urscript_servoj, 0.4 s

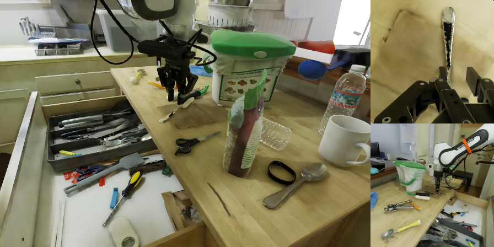R joints 0 18 -12 -111 5 128 -28, 599 -121 46, -1 2 -100, -22 97 2, 33. Camera 190 -602 307, 60 64 -48, 74 -67 5
servoj([-0.0067, 0.3123, -0.2106, -1.9305, 0.0885, 2.2290, -0.4972])
rq_move(158)

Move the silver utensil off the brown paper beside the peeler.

servoj([0.0049, 0.2946, -0.2040, -1.9559, 0.0624, 2.2453, -0.5191])
rq_move(160)
